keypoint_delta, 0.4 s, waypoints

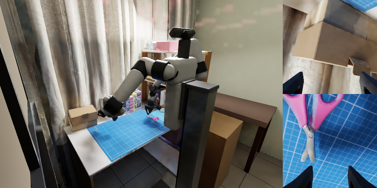R 72 612 1159, -12 99 5, -48 -2 -87, 37. L -321 519 987, -70 57 44, -39 21 -90, 61. Camera 679, 0 34 94, 100 0 0

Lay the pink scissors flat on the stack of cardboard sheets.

R518485521513500501510502492 L500500500
